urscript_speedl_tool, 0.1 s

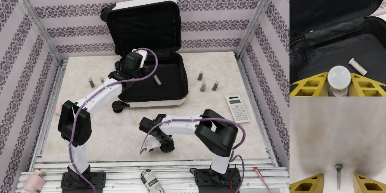R 72 964 330, 19 98 4, -24 1 97, 31. L -47 756 656, 26 56 79, 94 3 -33, 20. Camera 977, -4 84 54, 100 4 0

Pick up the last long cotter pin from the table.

speedl(in_tool([0.001, 0.010, 0.000, 0.00, 0.03, -0.01]), a=5) # right
rq_move(255) # right
speedl(in_tool([-0.056, 0.057, -0.102, -0.41, 0.01, 0.25]), a=5) # left
rq_move(255) # left
